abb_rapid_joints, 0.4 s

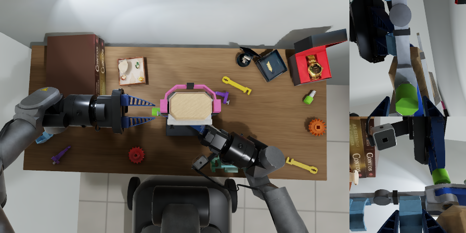R joints 1 -20 20 -84 -132 50 48, 335 12 158, 47 88 9, -16 -1 99, 22. L joints -56 55 -95 -61 19 -78 -115, 345 95 206, -1 -100 -3, 98 -2 20, 31. Camera 292 5 858, 6 4 -100, 1 -100 -4
T_ROB_R: MoveAbsJ [0.7,-19.9,20.2,-83.7,-131.5,50.4,47.9], vmax, fine, tool0;
T_ROB_R: g_MoveTo 21.8;
T_ROB_L: MoveAbsJ [-55.9,55.0,-95.4,-60.7,19.5,-78.3,-115.2], vmax, fine, tool0;
T_ROB_L: g_MoveTo 30.9;

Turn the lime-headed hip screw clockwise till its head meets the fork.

T_ROB_R: MoveAbsJ [0.8,-19.8,20.4,-83.4,-131.5,50.5,47.9], vmax, fine, tool0;
T_ROB_R: g_MoveTo 8.6;
T_ROB_L: MoveAbsJ [-56.3,54.7,-94.2,-61.0,17.4,-77.4,-117.2], vmax, fine, tool0;
T_ROB_L: g_MoveTo 31.8;
